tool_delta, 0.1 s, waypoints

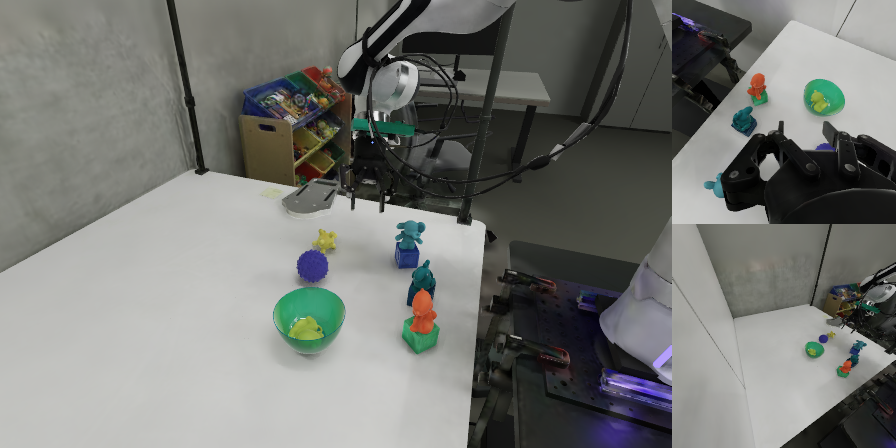R 71 409 713, -6 73 -68, -99 -12 -4, 63. Camera 641, 0 53 85, 100 0 0

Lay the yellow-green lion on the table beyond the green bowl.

R526523530504494500501
